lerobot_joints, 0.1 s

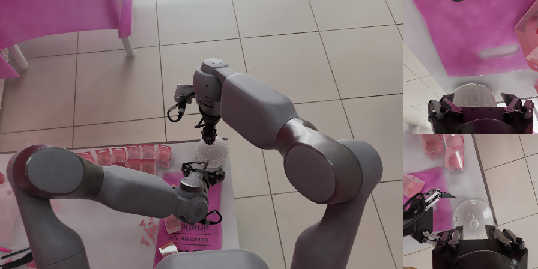R joints -103 -82 60 82 84 -40 -57, 513 -74 149, 0 0 -100, 97 -24 0, 39. L joints 121 81 -80 -119 24 18 48, 469 -57 36, 62 -18 -77, 29 96 0, 87. Camera 53 -24 1116, 44 -2 -90, -6 -100 -1
{"right_j1.pos": -102.6, "right_j2.pos": -82.2, "right_j3.pos": 60.5, "right_j4.pos": 81.5, "right_j5.pos": 84.3, "right_j6.pos": -39.9, "right_j7.pos": -57.1, "right_grip.pos": 44, "left_j1.pos": 120.7, "left_j2.pos": 80.5, "left_j3.pos": -80.3, "left_j4.pos": -118.9, "left_j5.pos": 24.2, "left_j6.pos": 17.6, "left_j7.pos": 47.9, "left_grip.pos": 99}

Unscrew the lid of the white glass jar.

{"right_j1.pos": -103.0, "right_j2.pos": -82.1, "right_j3.pos": 60.2, "right_j4.pos": 81.8, "right_j5.pos": 84.8, "right_j6.pos": -39.7, "right_j7.pos": -56.0, "right_grip.pos": 44, "left_j1.pos": 121.2, "left_j2.pos": 81.0, "left_j3.pos": -80.5, "left_j4.pos": -118.0, "left_j5.pos": 24.3, "left_j6.pos": 17.4, "left_j7.pos": 48.0, "left_grip.pos": 100}
